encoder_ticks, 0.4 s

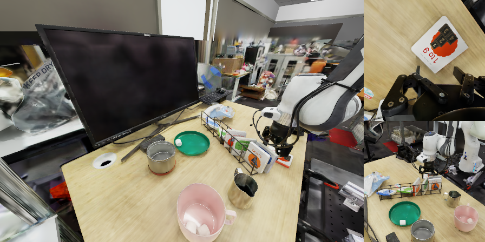R joints -6 8 -3 -163 11 172 -66, 351 -79 26, 1 0 -100, -68 74 -1, 80. Camera 356 515 444, 58 -63 -51, -73 -68 1
1976,2140,2008,199,2171,4005,1300,80

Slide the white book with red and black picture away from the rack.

1974,2147,2010,204,2173,4006,1298,80
